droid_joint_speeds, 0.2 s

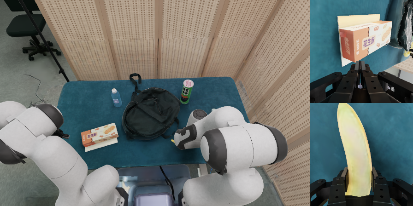R joints 2 -2 3 -168 -1 166 10, 333 -227 61, 0 0 -100, -77 -64 0, 31. L joints 38 24 19 -119 -36 94 18, 328 525 132, 9 -77 -63, 20 -61 77, 1. Camera -106 -11 1138, 56 0 -83, 0 -100 0

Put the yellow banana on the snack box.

[0.00, 0.00, 0.00, 0.00, 0.00, 0.01, 0.00, 0.63, 0.00, 0.00, 0.00, 0.00, 0.00, 0.00, 0.00, 0.99]
